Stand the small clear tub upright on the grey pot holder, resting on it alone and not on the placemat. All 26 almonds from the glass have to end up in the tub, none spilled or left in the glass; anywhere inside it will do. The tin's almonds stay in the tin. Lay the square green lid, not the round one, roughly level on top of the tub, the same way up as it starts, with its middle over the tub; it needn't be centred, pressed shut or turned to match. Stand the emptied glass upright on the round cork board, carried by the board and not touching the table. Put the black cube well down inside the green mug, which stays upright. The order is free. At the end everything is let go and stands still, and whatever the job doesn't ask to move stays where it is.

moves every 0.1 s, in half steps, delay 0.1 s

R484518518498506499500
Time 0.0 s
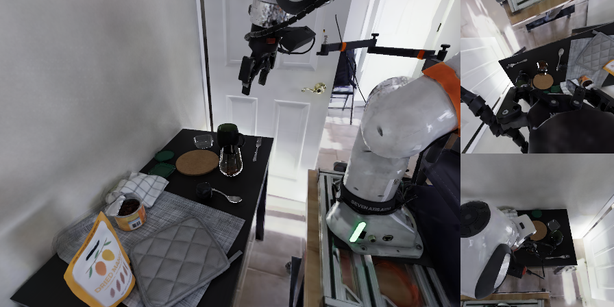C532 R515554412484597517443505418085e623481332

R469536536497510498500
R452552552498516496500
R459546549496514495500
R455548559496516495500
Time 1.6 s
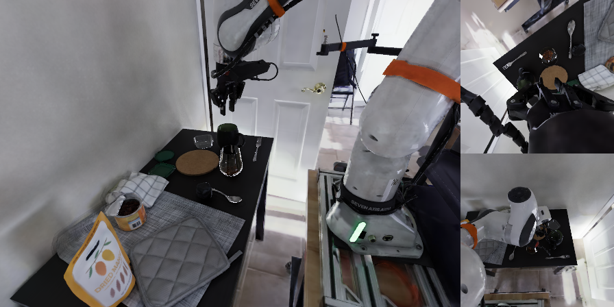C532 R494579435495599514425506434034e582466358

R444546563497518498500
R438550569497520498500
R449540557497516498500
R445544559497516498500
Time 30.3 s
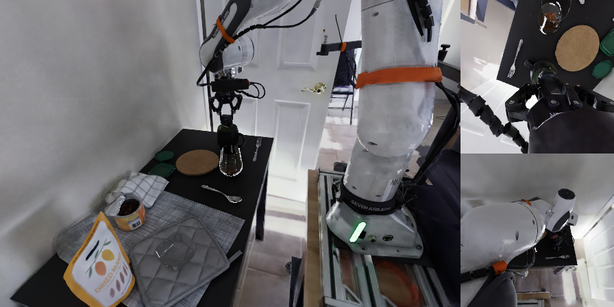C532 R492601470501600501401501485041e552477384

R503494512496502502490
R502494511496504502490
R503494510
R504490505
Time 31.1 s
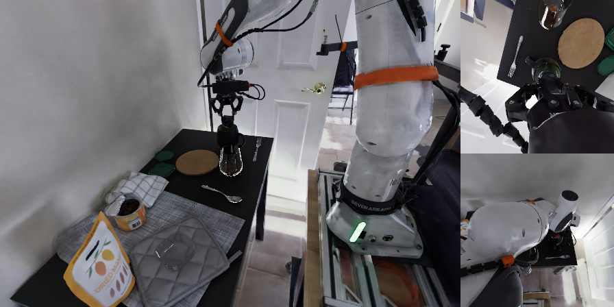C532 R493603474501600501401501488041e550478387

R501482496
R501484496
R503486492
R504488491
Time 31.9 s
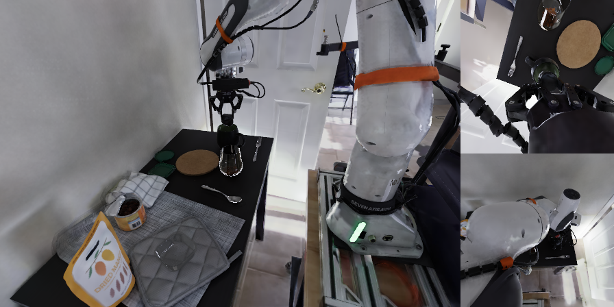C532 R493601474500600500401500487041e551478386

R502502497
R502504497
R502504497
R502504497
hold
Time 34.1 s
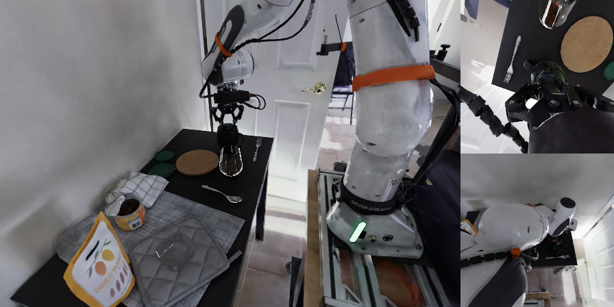C532 R493613472500600500401500488041e547481389

R491534509
R491534509
R491536509
R491530509
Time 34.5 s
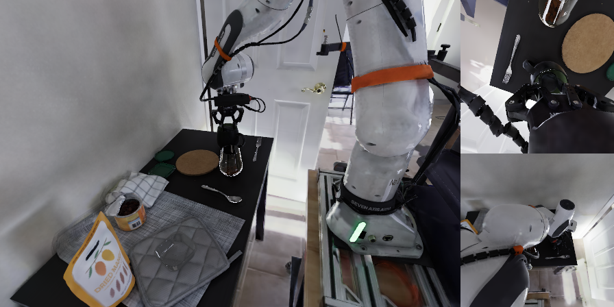C532 R493616472500600500401500488041e546482390

R491524509
R491518509
R491514509
R493512510
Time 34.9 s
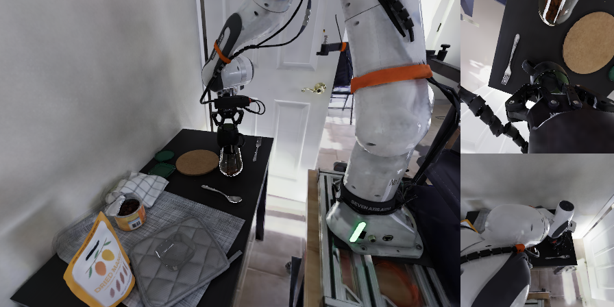C532 R493618472500600500401500488041e545483391

R493510510
R494506508500500500514
R496502505500500500511
R496500502500500500510
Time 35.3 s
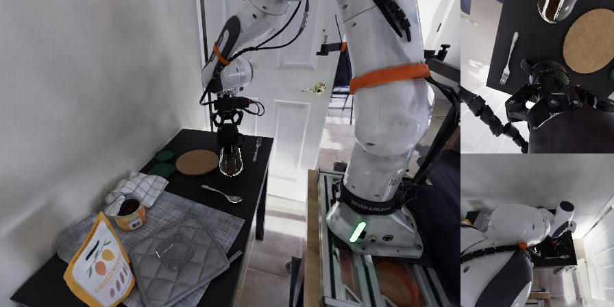C532 R493620473500600500401500488044e544484392

R500498500500500500505
hold
hold
R502498497
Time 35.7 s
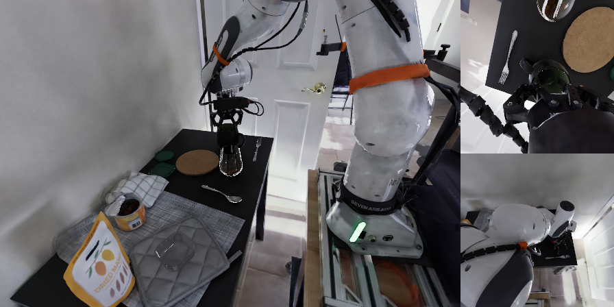C532 R492620474500600500401500488051e544485392

R502498497
R502498497
R502498497
R502498497
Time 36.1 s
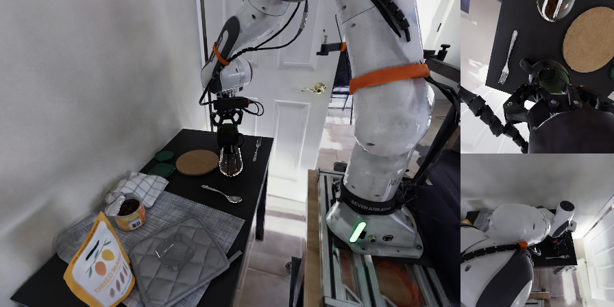C532 R492620473500600500401500488051e544485392

R502498497
R502498497
R502498497
R502498497
R502498497
R502498497
R502498497
R502498497
R502498497
R502498497
R502498497
R502498497
R502498497
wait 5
R501452498498500499485
R500404500500500497485
R502380494493504502488
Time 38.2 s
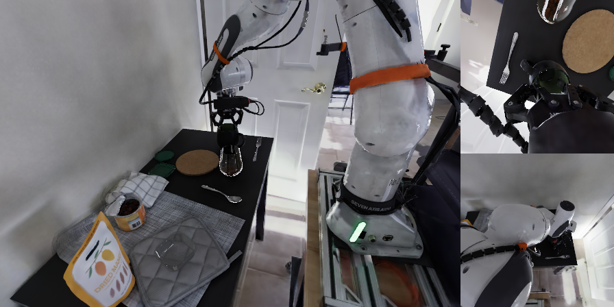C532 R492618473500600499401500488044e545483391

R503370490488510503500
R510402475477520508540
R512436467467528511540
R513470462461532513540
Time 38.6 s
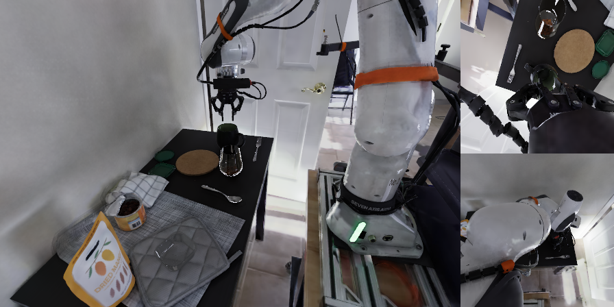C532 R493600469497599490400496491041e552478387

R513490462458534514540
R513502462458532514531
R510508463459532515523
R510514463459530515514
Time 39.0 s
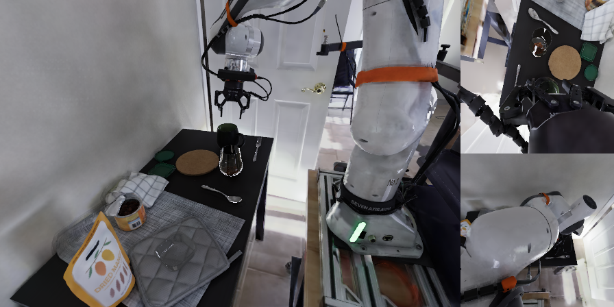C532 R497597460486594469401489510075e556476387

R510522463458532517505
R513532462457532515500
R513538465458532514500
R513542465456532513500
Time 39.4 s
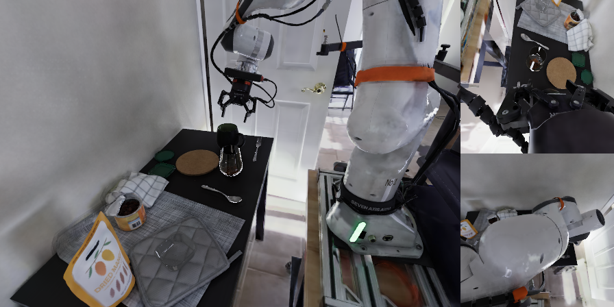C532 R499597452472583452405484528085e558477390

R512544467456532513500
R512546467456532513500
R512546469456532513500
R512548469456532513500
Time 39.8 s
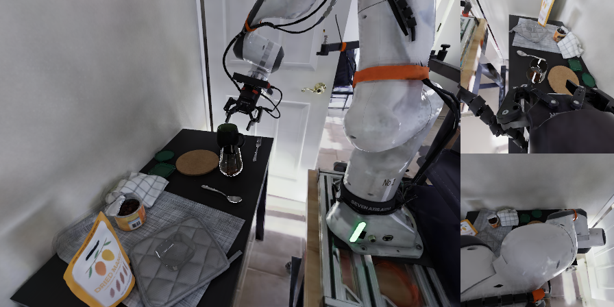C532 R501601444458568440412485545085e559479395

R511548468456532513500
R509540481469522509500
R505538484473520507500
R503534485474520506500
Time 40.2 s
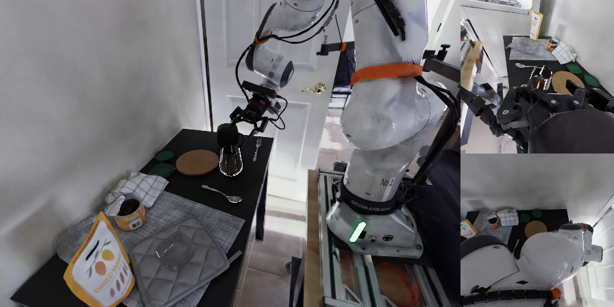C532 R503604438445552435420489559085e559483400

R502532484474520506500
R503530492480516503500
R502532494482514501500
R498530496482514501500
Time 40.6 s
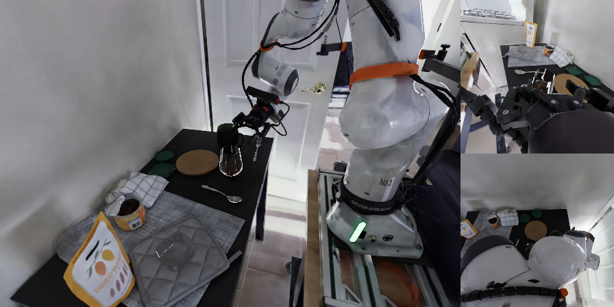C532 R503606434438542434425493566085e559485404

R496528495482514501500
R498530493482514501500
R499532494482512501500
R500530497484512501500
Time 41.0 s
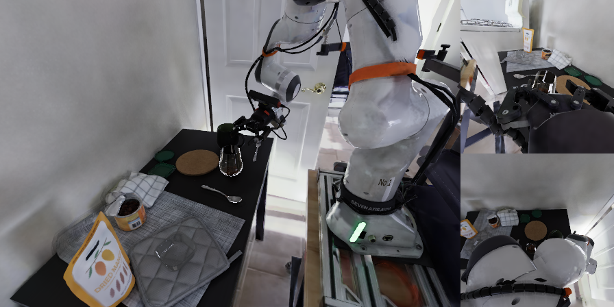C532 R503607432433535434429496570085e559487406

R500528503488508499500
R501526506491506499500
R501522508494504498500
R500522510495504496500
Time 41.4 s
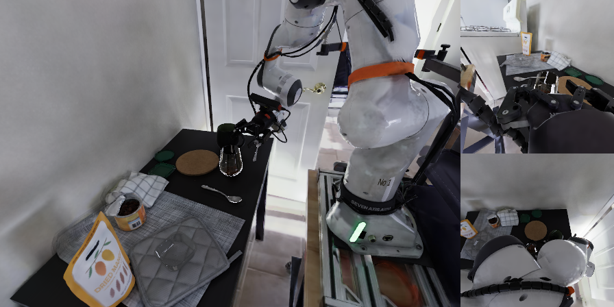C532 R502608430431530435431498572085e559488407

R502522511498504496500
R502522511498504496500
R503522510
R502520511
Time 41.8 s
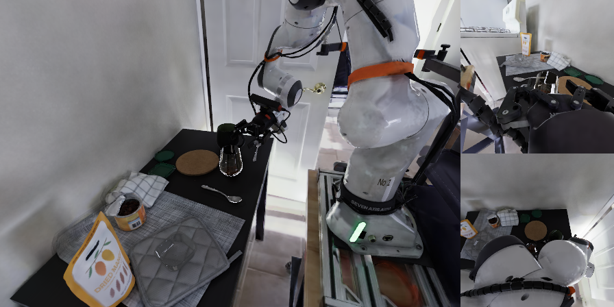C532 R502609430430530435432499573085e559489408

R500514510
R499510509
R496504505
hold
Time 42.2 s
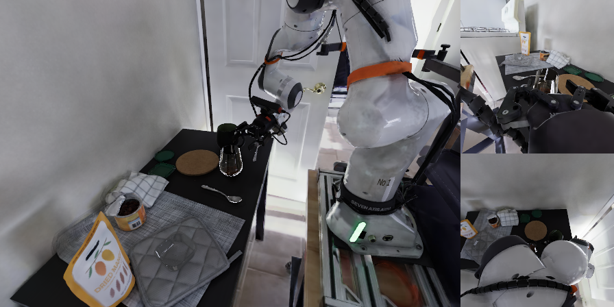C532 R503611431430530435432500574085e559490410

hold
hold
hold
hold
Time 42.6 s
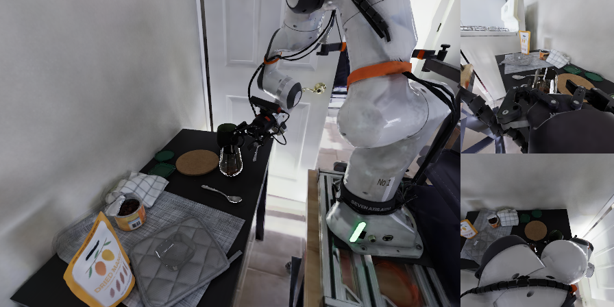C532 R502611432430530436432500574085e559490410

R501496498
R501496498
R501496498
R501496498
R501496498
R501496498
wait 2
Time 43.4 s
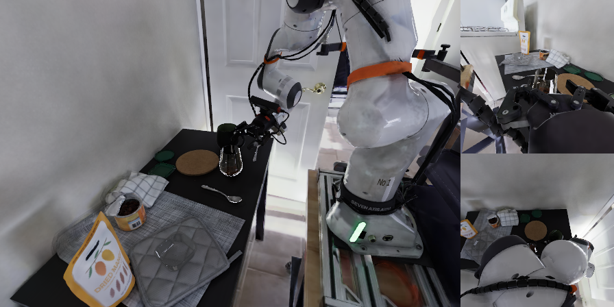C532 R502611432430530436433500574085e559490410

R502500497
R502500497
R504502495
R502502497
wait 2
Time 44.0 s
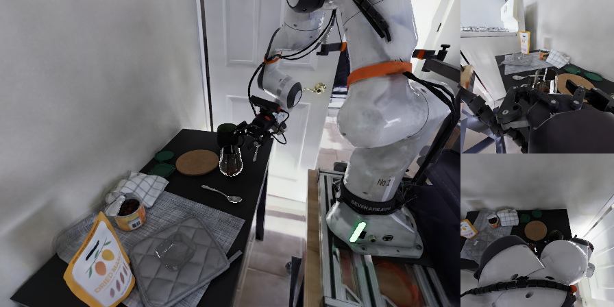C532 R502611432430530436433500574085e559490409

hold
R483508483
R468516469
R458520462
R462516470
R464514474
R470512480
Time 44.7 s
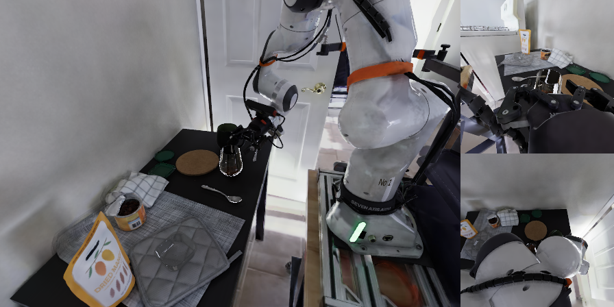C532 R498613427431531435432502573085e557490408

R473510483
R475510484
R475508487
R477508488
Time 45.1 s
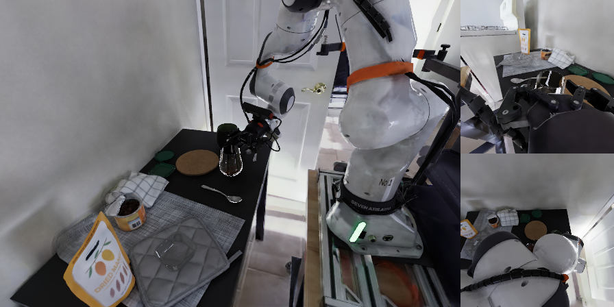C532 R495615424431532435432502573085e555490407

R478508489
R478508489
R480506490
R485506494
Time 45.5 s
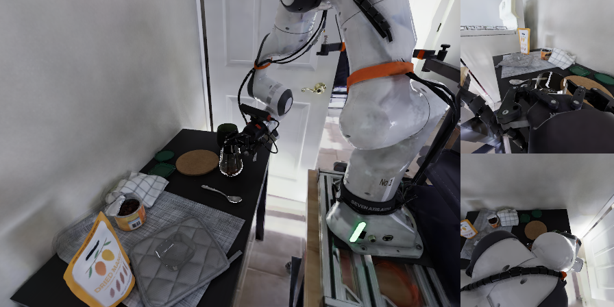C532 R493615422431532435432503573085e554490407

R487504498
R490504500501500506500
R492502501501500506500
R492502501501500506500
R492502501501500506500
R492502501
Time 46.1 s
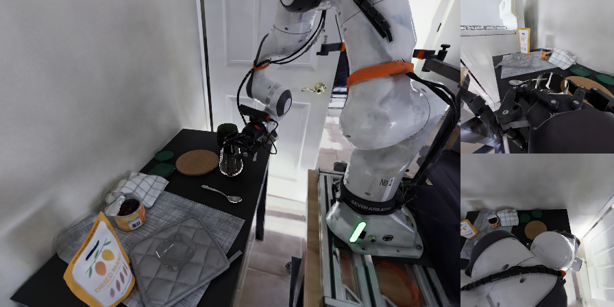C532 R492616421431532435432503573085e554490407

R493504502
R498504503500502503460
R500506503500502503460
R502506504499502502460
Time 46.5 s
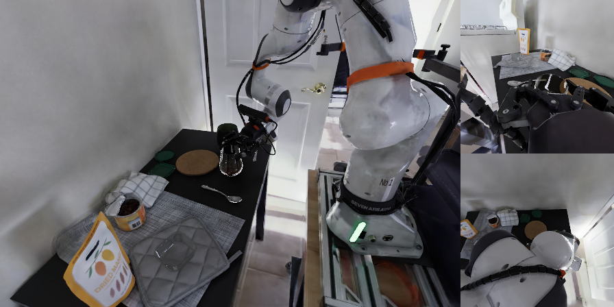C532 R491615421430531435432501573080e554490407

R503506502500500500460
R503506502500500500460
R502506501500500500460
R502506501
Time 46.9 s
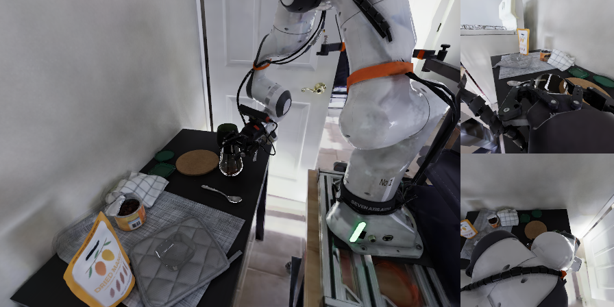C532 R491615421430530436432500574077e554489406

R502506501
R502506501
R502506501
R502506501
R502506501
R502506501
R502506501
R502506501
R502506501
R502506501
R502506501
R502472501
R502438501
R494424478514494495490
R487410456525490489490
R480414429537484483490
R475420405545480479490
R473430391549478476490
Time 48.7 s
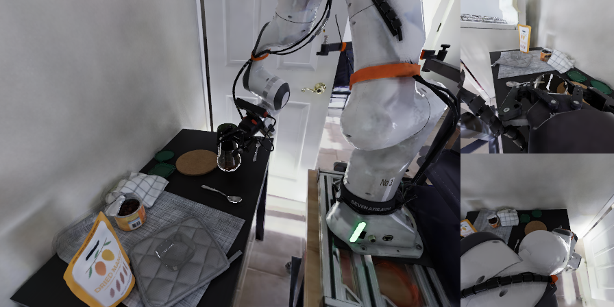C532 R488610419433540437430493571077e556483398

R477440389549480476490
R483450391549482476490
R486456396548482478490
R489462400550482479490
